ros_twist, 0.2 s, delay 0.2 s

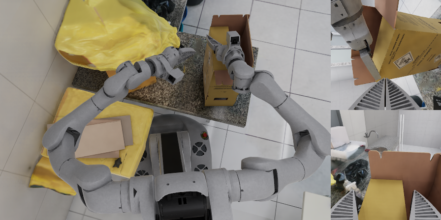R 654 -259 410, 87 1 -49, 1 -100 -1, 109. L 572 -121 436, 50 -75 -44, -24 37 -90, 0. Camera -46 30 1442, 34 -1 -94, -9 -100 -2

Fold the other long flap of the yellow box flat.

right_twist: {linear: {x: -0.014, y: -0.004, z: 0.046}, angular: {x: 0.02, y: 0.01, z: 0.04}}
right_gripper: {position: 0.069}
left_twist: {linear: {x: 0.000, y: 0.000, z: 0.000}, angular: {x: 0.00, y: 0.00, z: 0.00}}
left_gripper: {position: 0.000}
